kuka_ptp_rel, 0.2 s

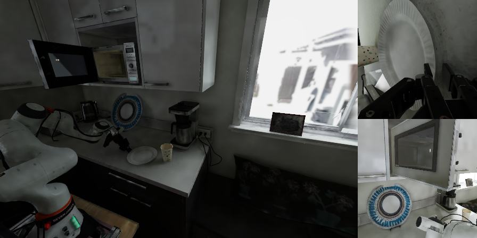R joints -96 -60 115 -114 4 117 22, 515 47 22, -8 -82 -57, 3 57 -82, 22. Camera -188 -683 644, 86 36 -36, 38 -92 -2

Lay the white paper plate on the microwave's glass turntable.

PTP_REL {A1 -0.61, A2 -0.41, A3 -0.47, A4 -1.14, A5 -0.12, A6 1.97, A7 -0.33}
GRIP(21.7)
